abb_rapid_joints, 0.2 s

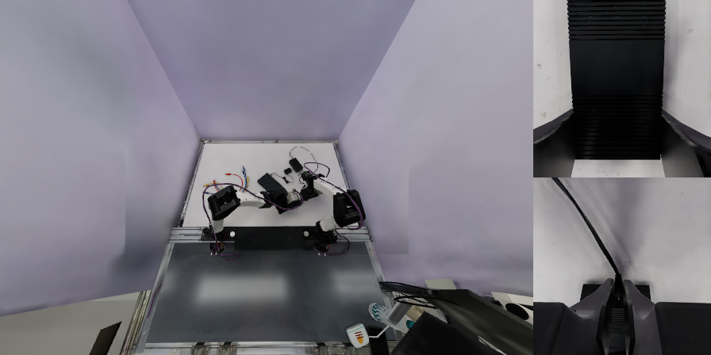R joints 15 85 47 -52 7 88, 215 -229 27, 3 -12 -99, -95 -31 0, 7. L joints -65 108 59 0 5 5, 177 -101 18, 20 -63 -75, -95 -30 0, 65. Camera -171 11 954, 52 0 -86, -1 -100 -1
T_ROB_R: MoveAbsJ [15.1,85.2,46.9,-51.6,7.1,87.5], vmax, fine, tool0;
T_ROB_R: g_MoveTo 7.2;
T_ROB_L: MoveAbsJ [-65.1,108.1,59.4,-0.2,5.2,5.3], vmax, fine, tool0;
T_ROB_L: g_MoveTo 65.2;

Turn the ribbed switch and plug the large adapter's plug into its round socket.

T_ROB_R: MoveAbsJ [14.3,84.8,46.8,-51.9,6.5,86.5], vmax, fine, tool0;
T_ROB_R: g_MoveTo 0.0;
T_ROB_L: MoveAbsJ [-64.8,108.3,58.8,1.0,6.0,5.4], vmax, fine, tool0;
T_ROB_L: g_MoveTo 50.2;
